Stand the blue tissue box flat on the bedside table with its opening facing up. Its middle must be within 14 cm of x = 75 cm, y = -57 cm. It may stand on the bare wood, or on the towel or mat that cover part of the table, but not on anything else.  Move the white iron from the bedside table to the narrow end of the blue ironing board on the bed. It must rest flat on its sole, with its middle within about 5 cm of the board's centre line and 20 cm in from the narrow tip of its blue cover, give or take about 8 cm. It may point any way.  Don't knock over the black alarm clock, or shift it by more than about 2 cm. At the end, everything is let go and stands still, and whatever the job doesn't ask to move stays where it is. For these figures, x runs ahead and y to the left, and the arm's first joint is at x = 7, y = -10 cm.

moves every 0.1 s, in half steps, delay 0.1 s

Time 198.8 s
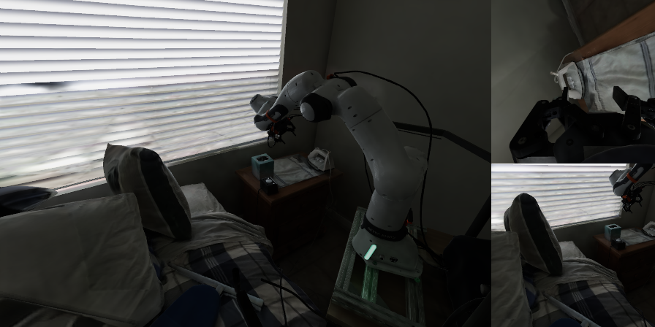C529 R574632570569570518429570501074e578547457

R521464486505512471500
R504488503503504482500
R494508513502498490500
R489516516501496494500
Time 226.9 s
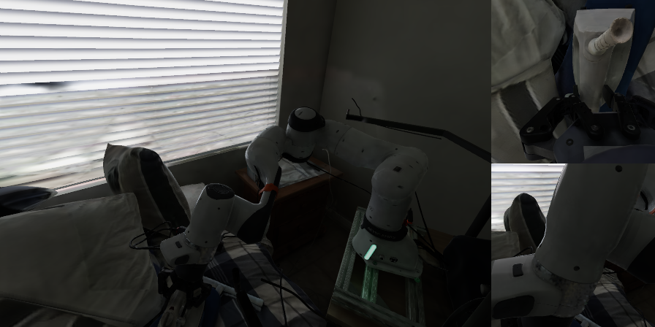C529 R460656336464589471593532484044e555579446

R498480445487490506490
R500486447489490506490
R502490447489488506490
R504496448489488504490
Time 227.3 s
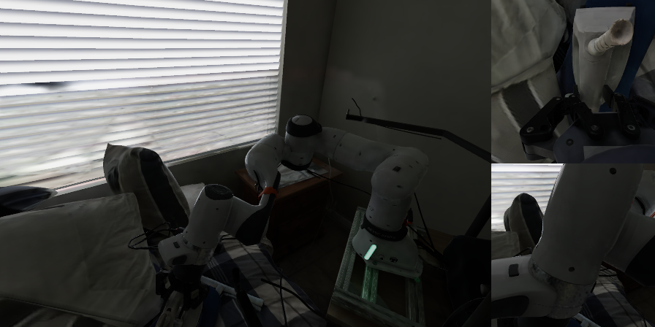C529 R459656335464588470593532483044e555586447

R504502448489488504490
R506504448491488504490
R506504448491488504490
R505504450491488504490
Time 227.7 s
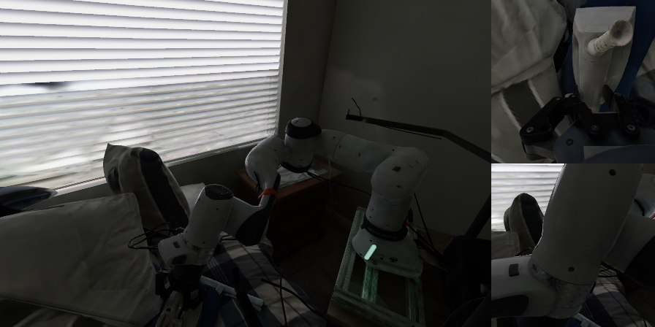C529 R459656335463588470593533482044e555588448

R507504450491488504490
R507504450491488504490
R507504450491488504490
R507504450491488504490
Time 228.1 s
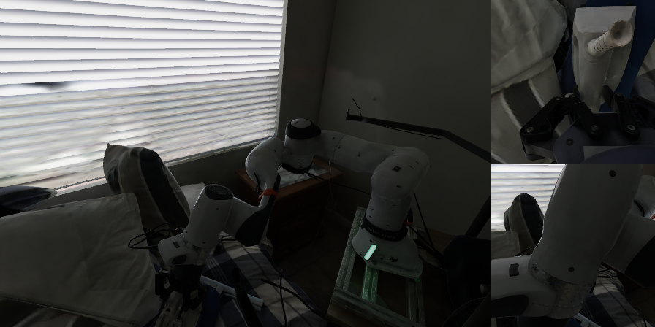C529 R458656335463588470593533482044e555589448

R507504450491488504490
R507504450491488504490
R507504450491488504490
R507504450491488504490
R507504450491488504490
R507504450491488504490
R507504450491488504490
R500500500500500500490
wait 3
R503500494
R503500494
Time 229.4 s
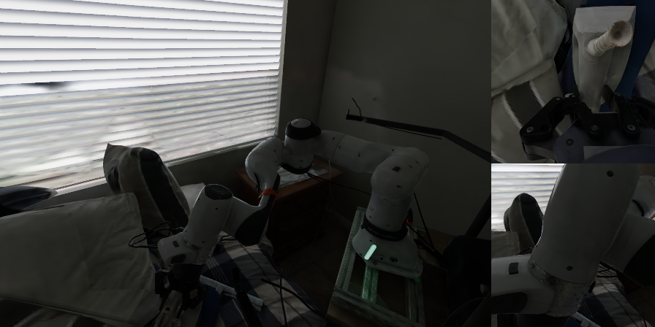C529 R458656336463588470593532481044e555589448

R505502497
R505506497497496504490
R507510497497496506490
R506512499495496505490e505484507
R508516499493496507490e506480509
R508518501493496507490
R508518501497498506490
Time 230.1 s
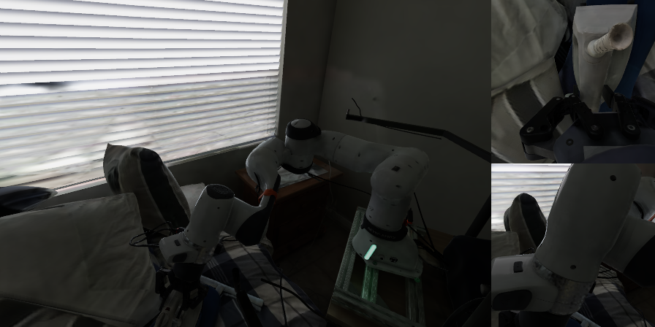C529 R458656336462586467592533480044e556589449

R510518502
R510518502
R510518502
R510518502
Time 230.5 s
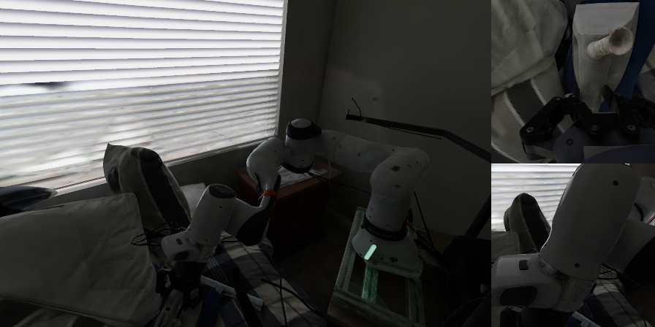C529 R458656336461586466592534480044e556589449

R510518502
R510518502
R510518502
R510518502
R510518502
R510518502
R510518502
R510518502
R510518502504498503531
R510518502504498503531
R510518502504498503531
R510506492500496502523
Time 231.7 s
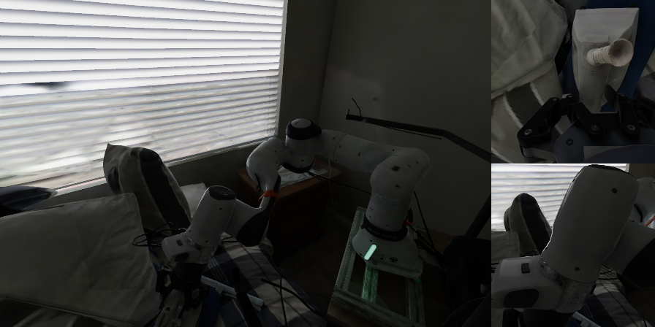C529 R458658337461586467592534479064e557589450

R512500488500496502514
R512500490500498500506
R510500490
R510500490
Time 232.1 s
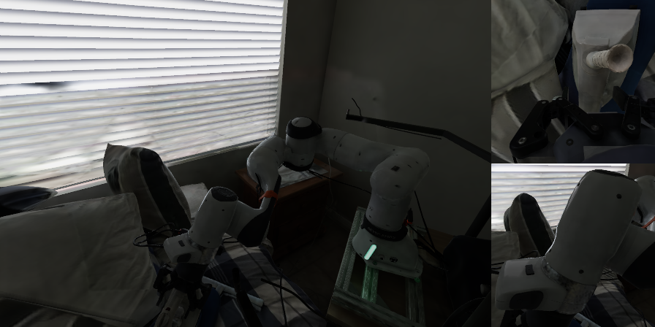C529 R458659337460586467591535480075e557587449

R506498491
R503496492
R501496494
R501494496
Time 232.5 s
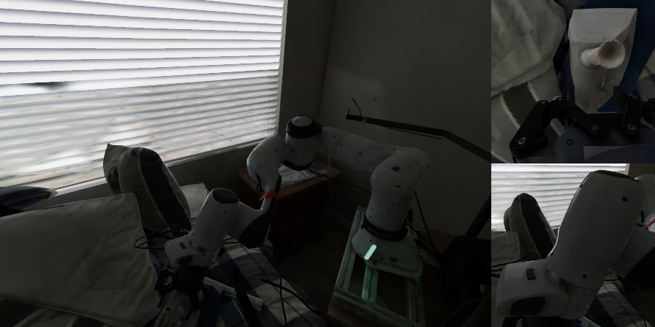C529 R459659336460586467592535480075e556587449

R501494496
R509470506
R516444513
R522418524
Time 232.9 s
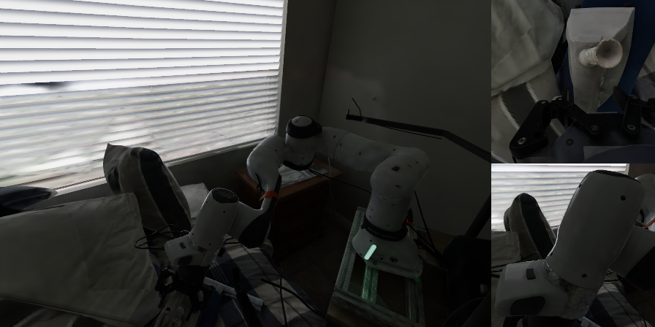C529 R460657336461586466592533479075e557585451

R526402537
R525400551
R522404557506496503500
R519408561508496503500e543444543
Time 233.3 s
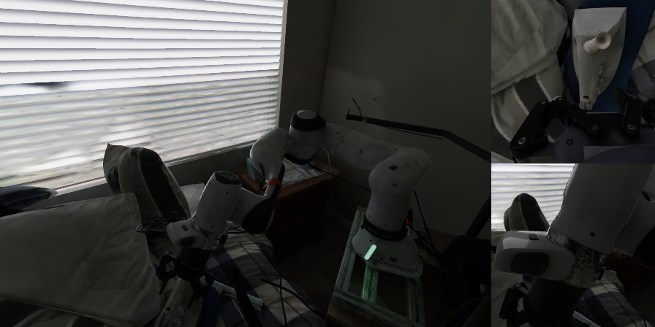C529 R462645340461585465592533478075e561580454

R517410560508494501500e544450539
R514436545508494501500
R513458531508494501500
R511480518506494503500
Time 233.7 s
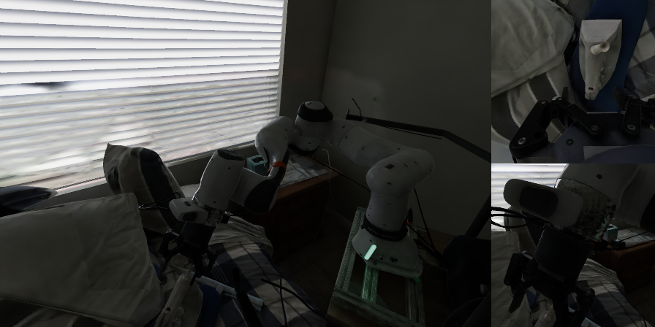C529 R463635346460585466592534478075e565575458

R508490510504494501500
R506492509504496501500
R504490511
R504490509
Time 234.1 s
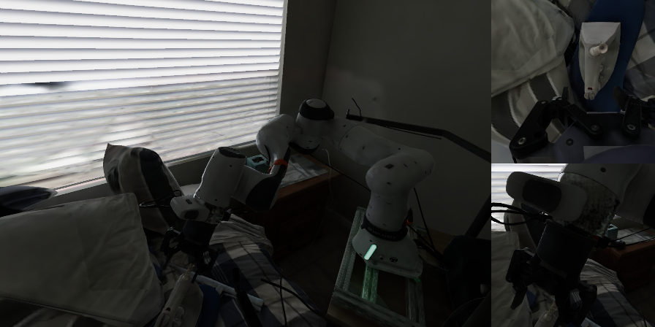C529 R464635346461586467592534479075e565574458

R503490507
R503494505
hold
hold
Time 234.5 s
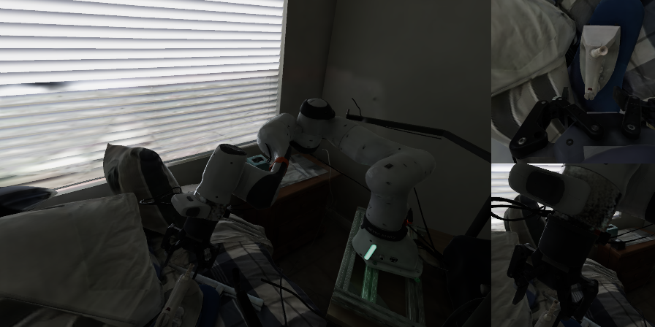C529 R464633348460586467592535481075e566573459

R501502496
R499502496
R499500496
R499500496
R499500496
R499500496
R499500496
hold
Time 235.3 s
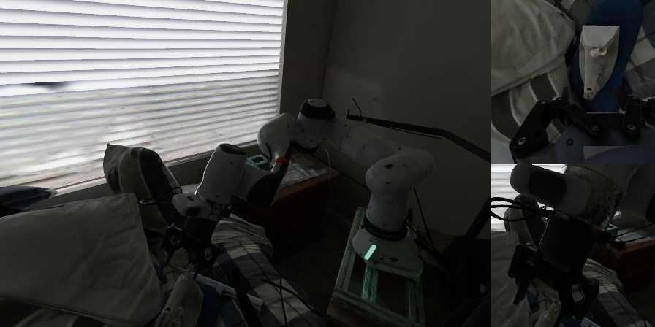C529 R464634347461586467592535481075e566574459

hold
hold
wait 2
R515496519501506496500
R535492541504514491500
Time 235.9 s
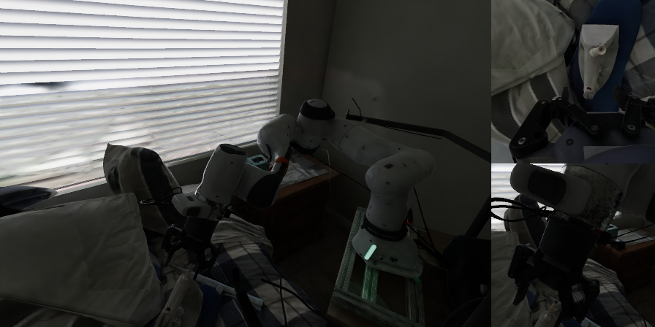C529 R464634347461586467592534480075e567574460

R554486559505520487500
R568482572505526485500
R575482579505528483500
R578486582507530483500
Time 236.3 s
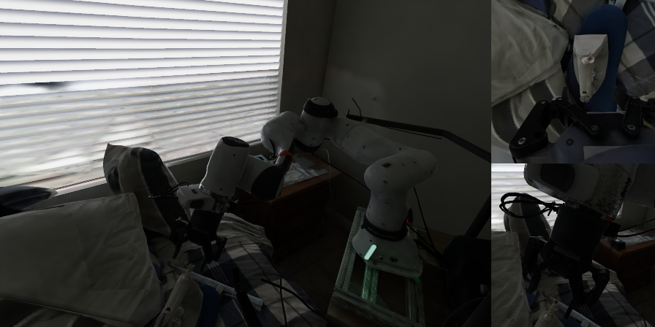C529 R472631356466589471592526472075e573572465

R580488582509530483500
R580490582511532484500
R578490582512532482500
R579492580513532482500
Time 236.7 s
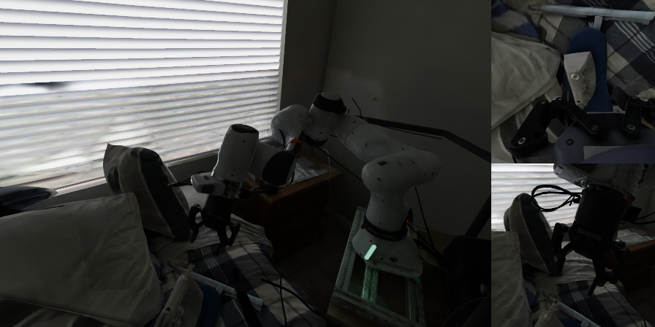C529 R481628365470592475591519463075e580569470

R577492579513532482500
R577494579513532482500
R577494579512532482500
R576496581511532484500
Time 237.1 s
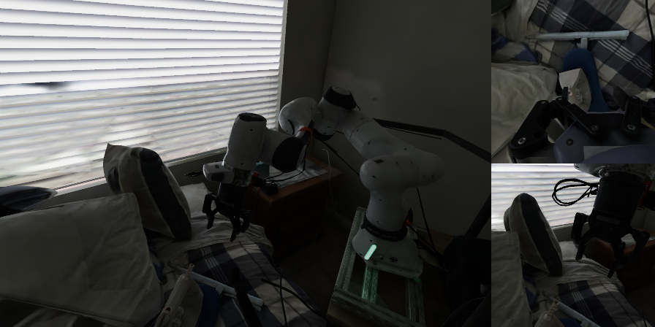C529 R492625376477596482587511451075e590564474

R576496581511532484500e580438509
R579498580512532482500e580438507
R579498580513534482500
R577498577513534482500
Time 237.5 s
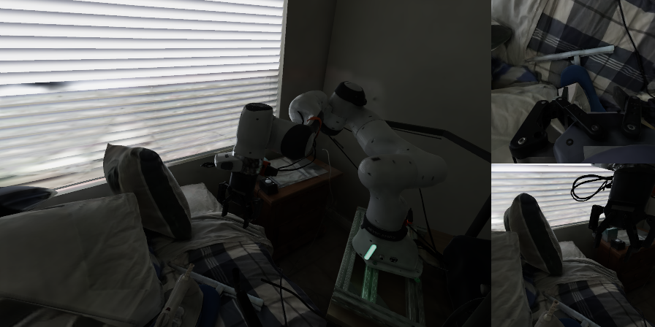C529 R501622387484598486581505442075e600560477

R572498572513532482500
R565502565513530484500
R557504555511526486500
R542508538510520490500
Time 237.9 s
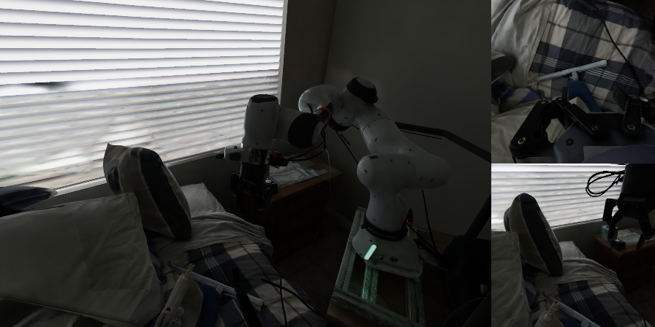C529 R509620394489599490576502435075e607558478

R537510531510518492500
R531510528510518492500
R531510528510518492500
R529508528509518494500
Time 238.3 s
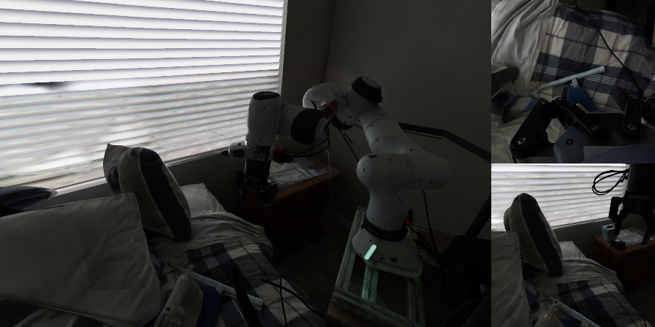C529 R512619398492599492573500431075e611557478

R527508527507516493500
R528510525507516493500
R526510525507516493500e527466487
R524510523509516494500
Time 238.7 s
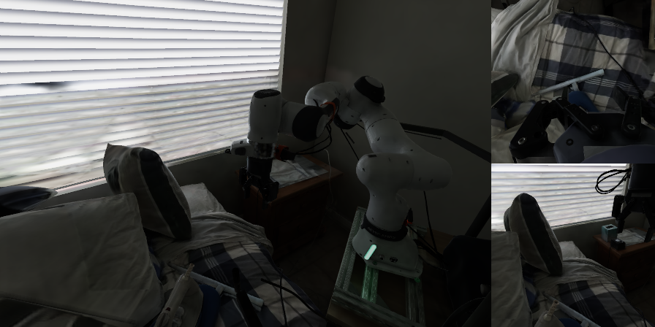C529 R514619400494599492571499429075e613556479

R521512518509514496500
R517512515509512496500
R514514513509510496500
R512514510507510495500
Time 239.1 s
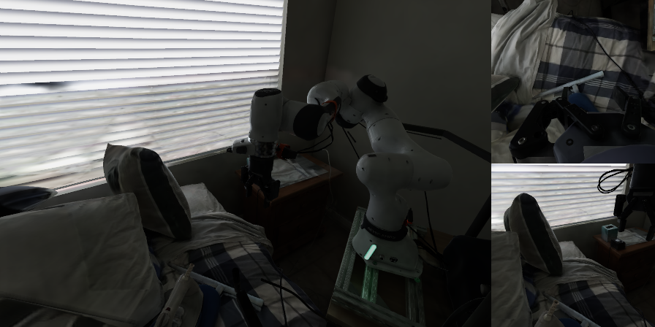C529 R516619401495600493570499428075e615555478

R512514510507510497500
R512514510507510497500
R510512510507510497500
R507510507504506499500
